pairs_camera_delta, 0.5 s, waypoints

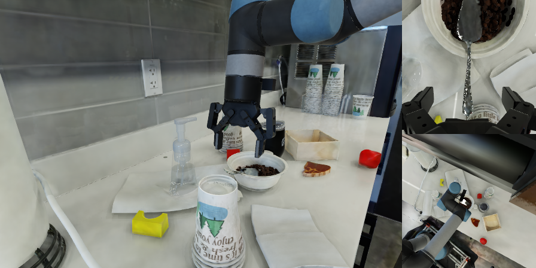R 80 35 488, -5 98 20, 84 15 -52, 85. Camera 317, -3 -95 -32

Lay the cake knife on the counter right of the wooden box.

position x=+2 y=+38 z=+14 rotation rx=+0.1 ry=+1.7 rz=+0.6
